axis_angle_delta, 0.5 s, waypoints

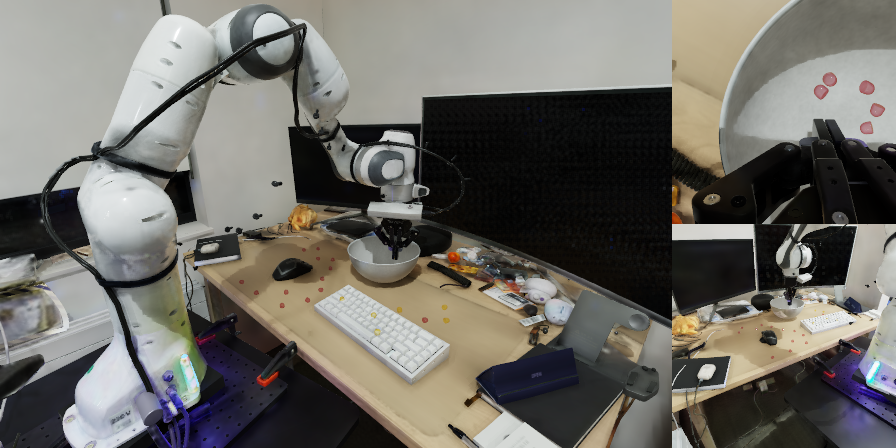R 607 -166 78, 1 2 -100, -28 96 2, 5. Camera -217 -560 503, 76 56 -34, 58 -81 -4

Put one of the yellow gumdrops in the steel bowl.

position: -0.2 -0.1 -3.5; rotation: -0.76 0.26 -0.60 1.7; gripper: 0.0
